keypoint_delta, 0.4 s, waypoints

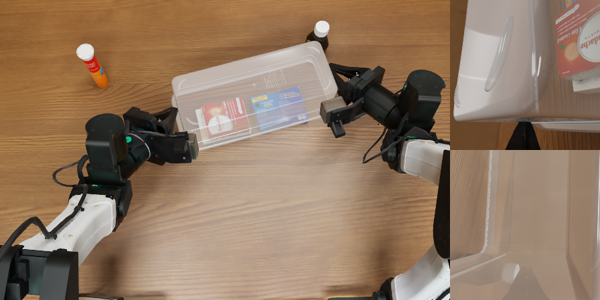R 206 776 434, -66 21 72, -12 -98 18, 0. L -107 786 346, 48 41 77, 11 85 -52, 0. Camera 923, 0 94 33, 100 0 0

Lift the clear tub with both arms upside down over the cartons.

R494558498491505489491505490 L502549501506503493507504494
